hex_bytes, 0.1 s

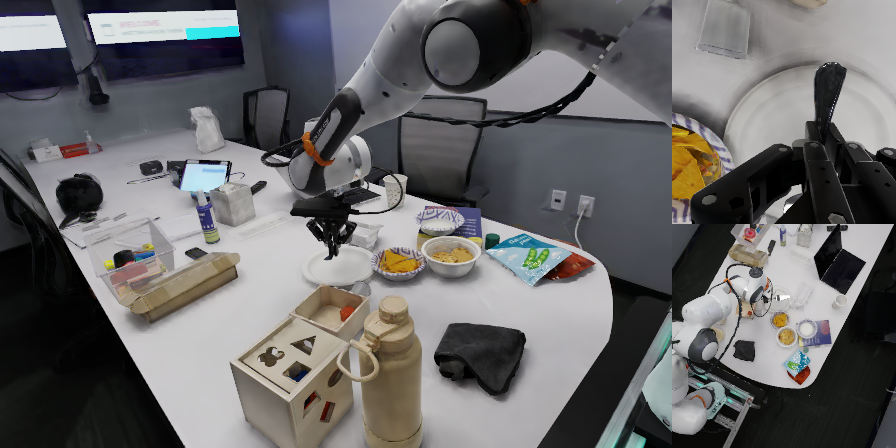R -51 492 877, -1 100 4, -95 -2 31, 11. Camera 592, -4 43 90, 100 9 0

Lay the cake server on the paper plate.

7FC814820800800800FFC
